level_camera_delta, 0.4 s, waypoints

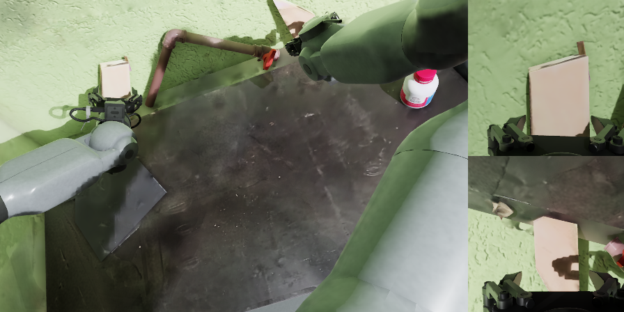R 25 732 653, -6 64 76, -90 29 -31, 88. L -506 752 579, -35 39 85, 87 48 13, 88. Camera 854, -20 89 41, 97 22 0

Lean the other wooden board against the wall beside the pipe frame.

R500500500499500499501 L502498494500500500501
